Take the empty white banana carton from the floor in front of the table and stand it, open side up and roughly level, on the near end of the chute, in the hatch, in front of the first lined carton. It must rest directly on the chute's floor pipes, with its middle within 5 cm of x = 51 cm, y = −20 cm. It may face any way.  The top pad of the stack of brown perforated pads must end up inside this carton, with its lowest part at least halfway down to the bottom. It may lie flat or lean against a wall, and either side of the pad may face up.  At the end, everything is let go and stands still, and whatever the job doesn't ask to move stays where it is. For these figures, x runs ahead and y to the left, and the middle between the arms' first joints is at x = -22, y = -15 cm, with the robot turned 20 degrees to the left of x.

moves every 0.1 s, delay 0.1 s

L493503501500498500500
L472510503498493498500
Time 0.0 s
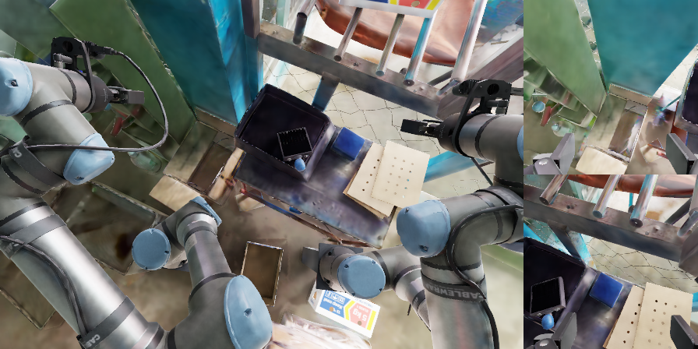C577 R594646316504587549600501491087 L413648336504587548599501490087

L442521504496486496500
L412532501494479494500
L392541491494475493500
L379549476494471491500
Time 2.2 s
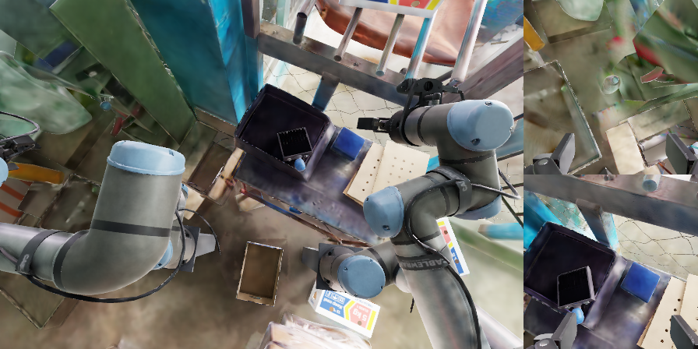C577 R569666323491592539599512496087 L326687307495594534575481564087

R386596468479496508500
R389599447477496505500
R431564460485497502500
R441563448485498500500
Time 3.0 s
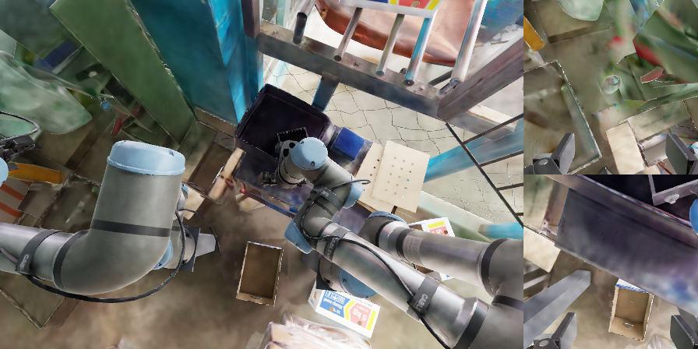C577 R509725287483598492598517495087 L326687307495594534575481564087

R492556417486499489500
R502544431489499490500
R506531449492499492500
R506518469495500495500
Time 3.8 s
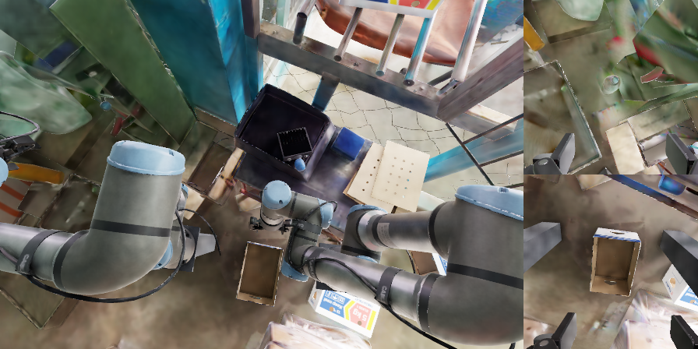C577 R506748253498596471600501495087 L326687307495594534575481564087

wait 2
R498501500
R492504499501500499500
R484510498502501498500
R474516496503501497500
R467523493503501497500
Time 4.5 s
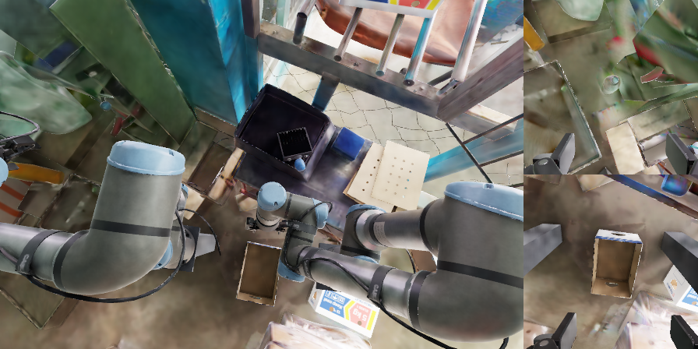C577 R502750253499596473600500494087 L326687307495594534575481564087

R461530489504500496500
R456538485505501496500
R454546480506501496500
R453554474507502497500
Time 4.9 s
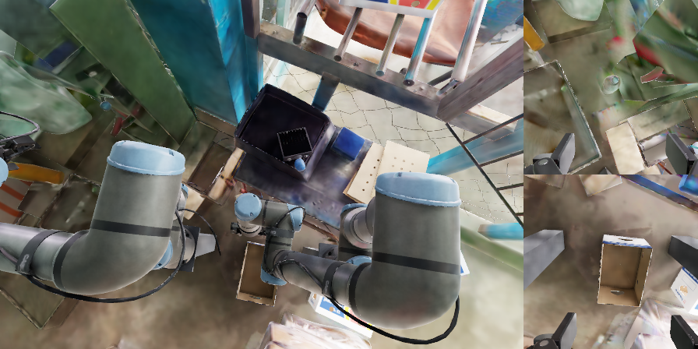C577 R488761250503597478600495493087 L326687307495594534575481564087

R456562468508502497500
R459570464508502497500
R465576460508502498500
R473581458508502499500
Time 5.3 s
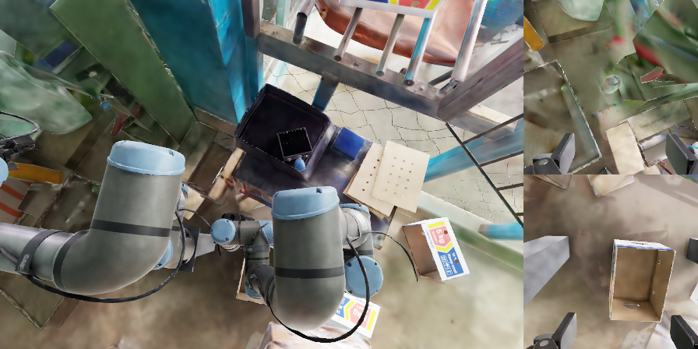C577 R471784239506599487599492490087 L326687307495594534575481564087

R483583457508502500500
R491585458508502500500
R499584461508502501500
R507581465507502501500
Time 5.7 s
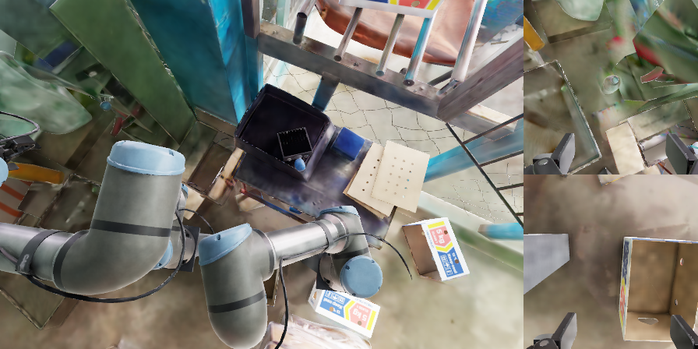C577 R464813224507600497599493487087 L326687307495594534575481564087

R514576470506502502500
R518570476505501502500
R521562481505501503500
R521552487504501502500
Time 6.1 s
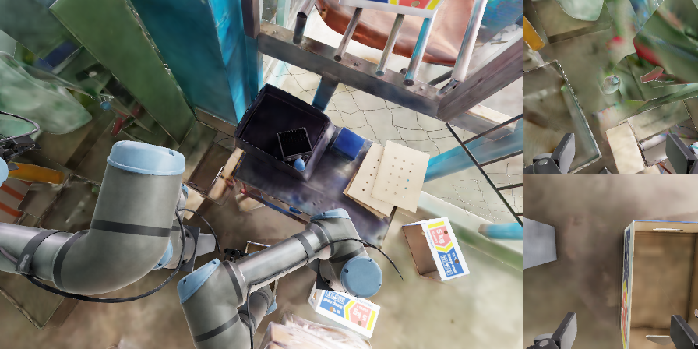C577 R468840213504600504599496485087 L326687307495594534575481564087

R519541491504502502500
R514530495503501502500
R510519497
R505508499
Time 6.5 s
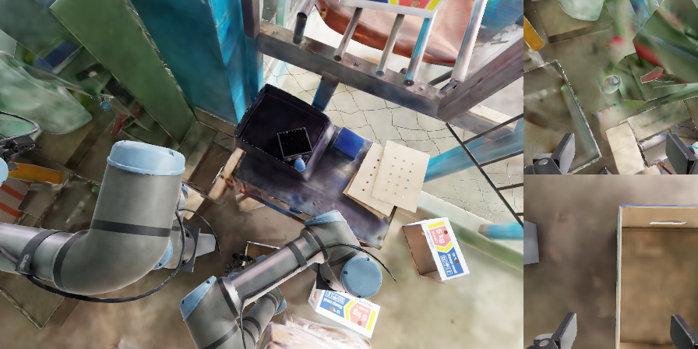C577 R474854210502600509599500483087 L326687307495594534575481564087

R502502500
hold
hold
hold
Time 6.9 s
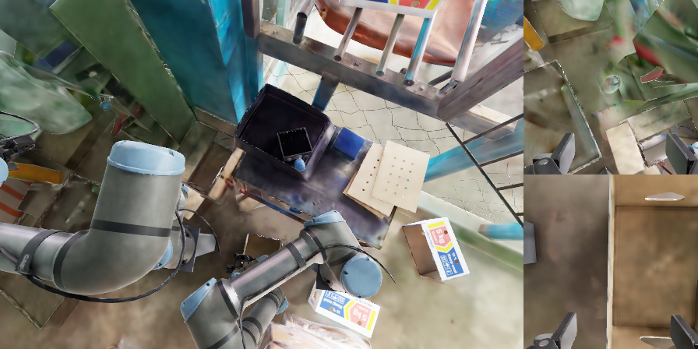C577 R475856210501600509599500483087 L326687307495594534575481564087

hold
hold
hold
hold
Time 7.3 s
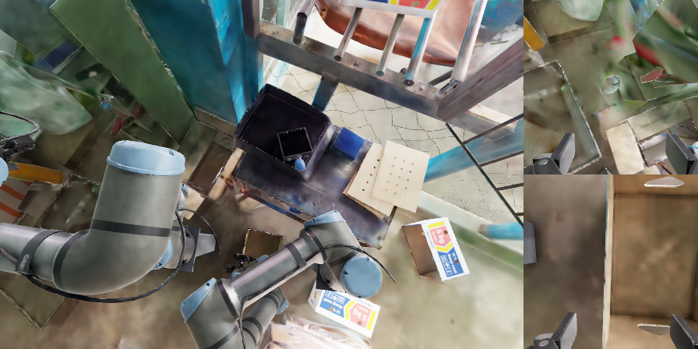C577 R475856210501600509599500483087 L326687307495594534575481564087

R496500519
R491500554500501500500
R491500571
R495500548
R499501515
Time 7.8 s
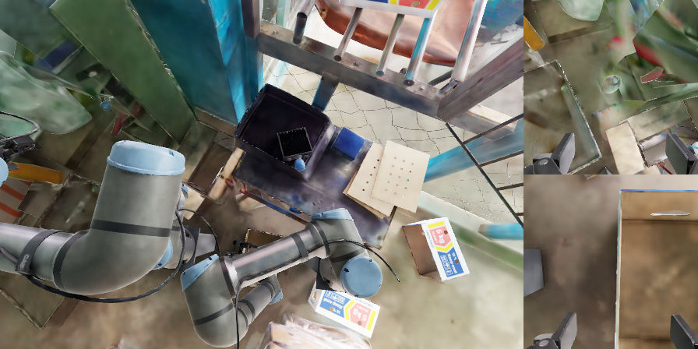C577 R473855227502600509598500482087 L326687307495594534575481564087

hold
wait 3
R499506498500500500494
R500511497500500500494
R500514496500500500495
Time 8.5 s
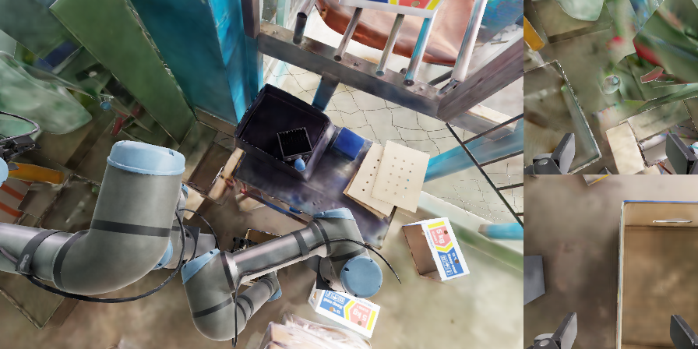C577 R473857228501600509598500482084 L326687307495594534575481564087

R501514496500500500494
R500515496500500500495
R500514496500500500494
R500514496500500500494
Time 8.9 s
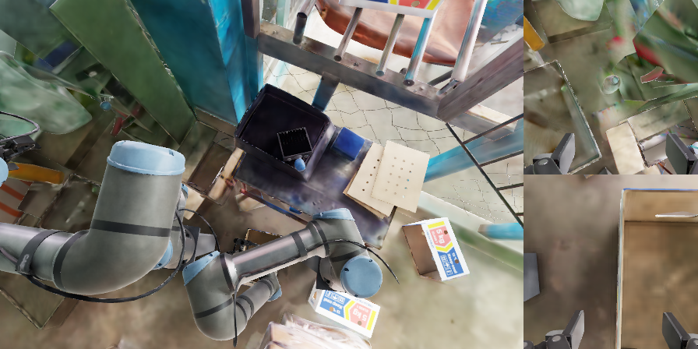C577 R473862227501600509598500482076 L326687307495594534575481564087

R500514496500500500494
R501514496500500500494
R500514498500500500487
R500515498500500500487
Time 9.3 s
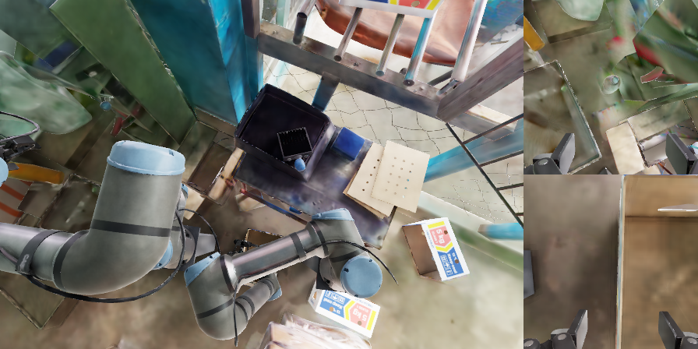C577 R473867225501600509598500482069 L326687307495594534575481564087

R500515499500500500488
R501516499500500500486
R501515499500500500487
R500515499500500500488
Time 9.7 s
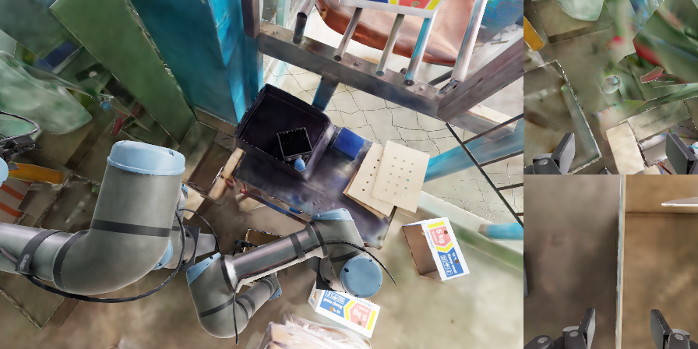C577 R473872225501600509598500482050 L326687307495594534575481564087

R500509500
R500508500500500499491
R501508500500500499491
R501507500500500500460
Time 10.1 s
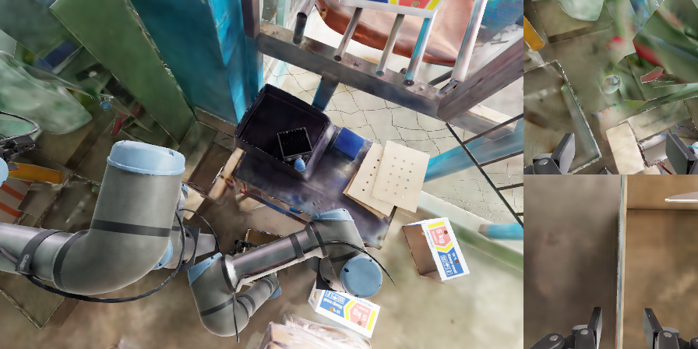C577 R473876225502600509598500482039 L326687307495594534575481564087

R501503501500500500465
R500500500500500500467
R500500501500500500484
R499499500500500500495
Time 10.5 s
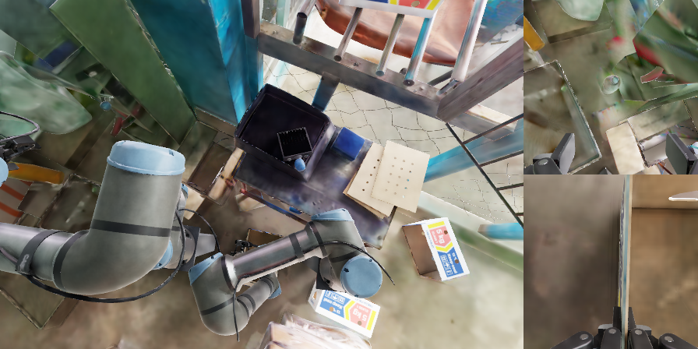C577 R474877225502600509598500482005 L326687307495594534575481564087

R499499500500500500495
R500500500500500500495
hold
hold
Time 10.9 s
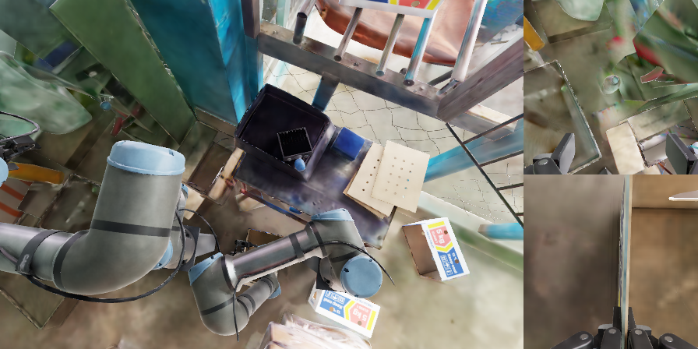C577 R473877225502600509598500482005 L326687307495594534575481564087

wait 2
R501494500
R501488500
R500483500
R498483499
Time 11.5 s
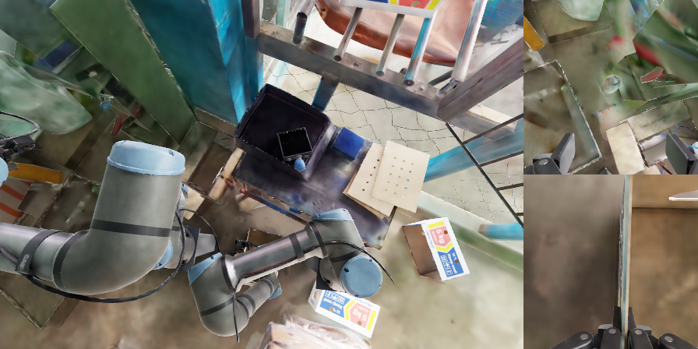C577 R474875225502600509598500482005 L326687307495594534575481564087

R498483499
R498483499
R498489499
R498494499
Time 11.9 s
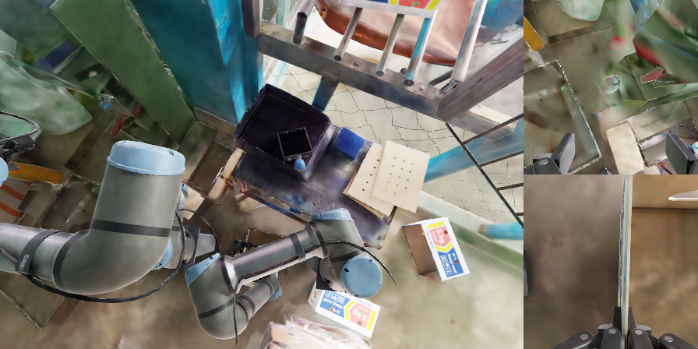C577 R474869225502600509598500482005 L326687307495594534575481564087

hold
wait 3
R497497498
R492490494500498500495
R486478488500497500495
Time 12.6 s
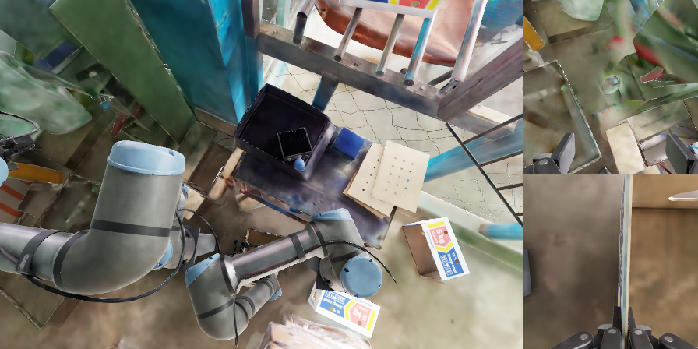C577 R473868224501600509598500482005 L326687307495594534575481564087

R479465482500495500495
R475453476500494500495
R472442472499492500495
R473432468499490500495
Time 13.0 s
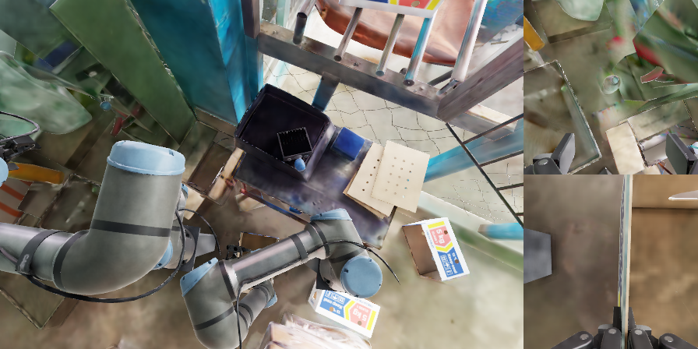C577 R465855218501600509599500489005 L326687307495594534575481564087

R475423467499489500495
R480416466500489501495
R486411467500489501495
R494407469500488501495
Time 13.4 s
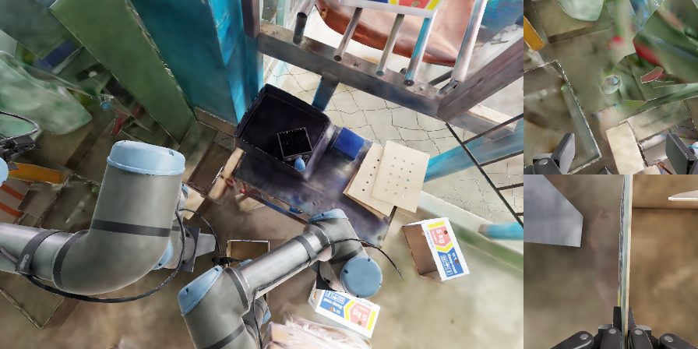C577 R457827207500600508600500501005 L326687307495594534575481564087

R502407473500487500495
R511409478500487500495
R518412483500487501495
R524418488499488501495
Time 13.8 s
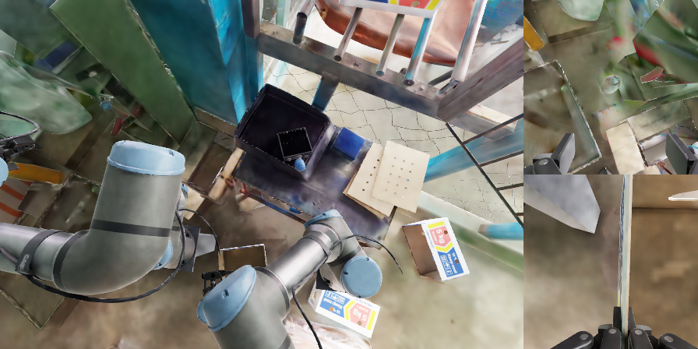C577 R457794198498600508599501517005 L326687307495594534575481564087

R528425493499488501495
R531433497499488500495
R533441501500489500495
R533450505500490500495
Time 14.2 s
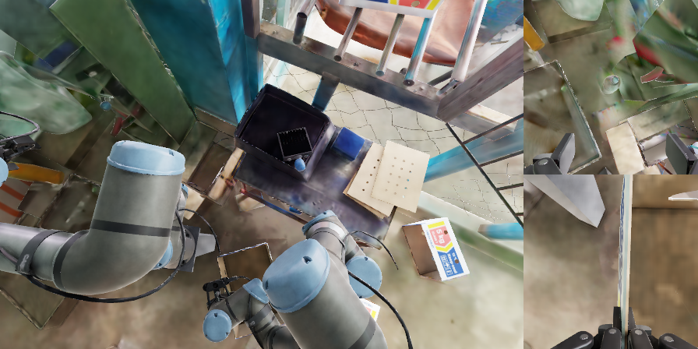C577 R468767195496600507595502532005 L326687307495594534575481564087

R531460507500491501495
R527469508500492501495
R523476507500494500495
R517483505500496500495
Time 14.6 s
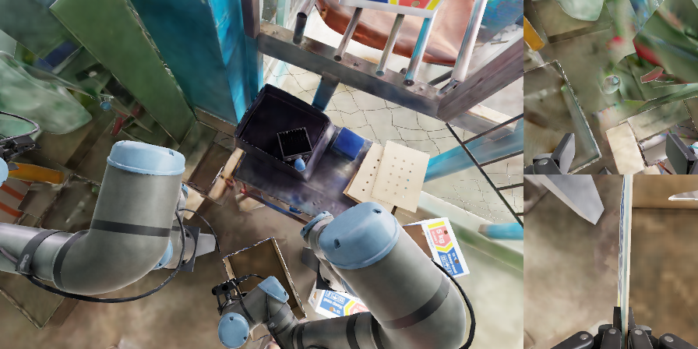C577 R478753197495600506591502542005 L326687307495594534575481564087

R511490503
R505497501
hold
hold
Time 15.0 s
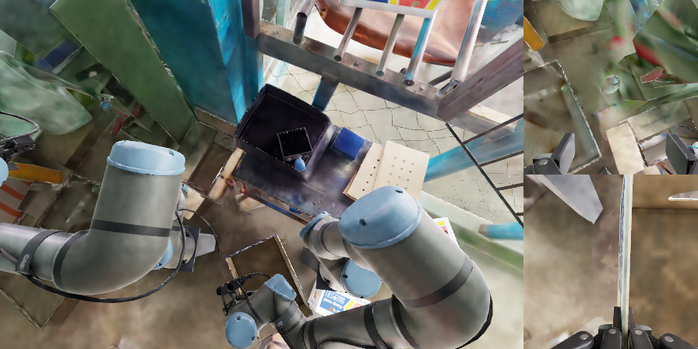C577 R482750198494600506590503544005 L326687307495594534575481564087

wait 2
R498498502
R493491507
R485480515
R478468524499499500495
R474456535
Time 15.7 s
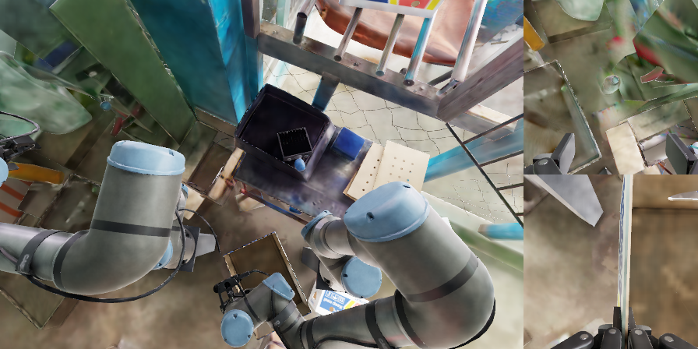C577 R479746202495600506590502544005 L326687307495594534575481564087

R474445547
R477434558
R484425569
R495416579
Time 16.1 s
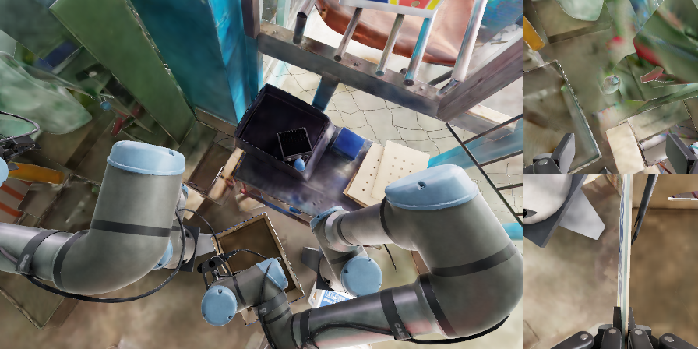C577 R471726219495600505589502545005 L326687307495594534575481564087

R509410586499500501495
R526405588
R544404585499499502495
R561405579
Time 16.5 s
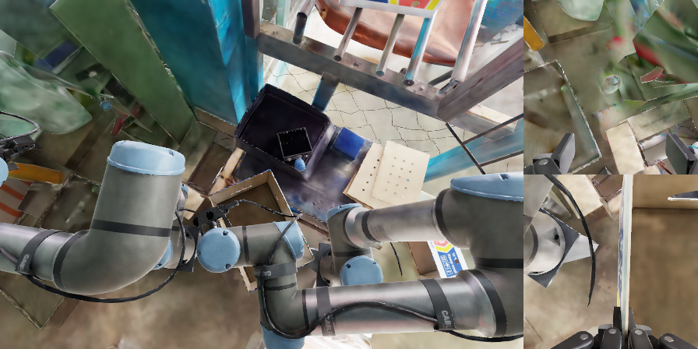C577 R479689253494600504589503545005 L326687307495594534575481564087

R575410569
R583417555500500502495
R588425540
R586435527501500502495
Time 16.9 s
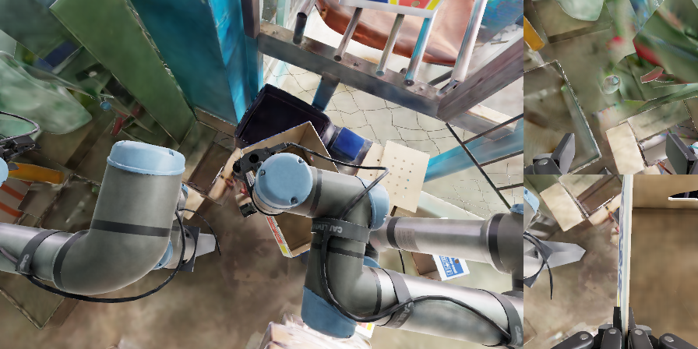C577 R504662272492600504589505546005 L326687307495594534575481564087

R580446515
R568458506
R552469500501500501495
R532482499
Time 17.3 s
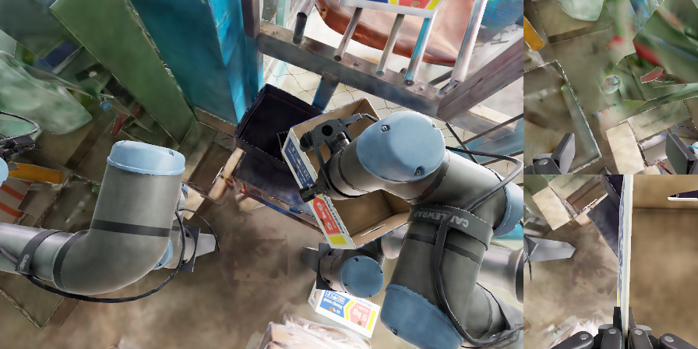C577 R532644277491599505589506546005 L326687307495594534575481564087

R514492499
R504498500
hold
hold
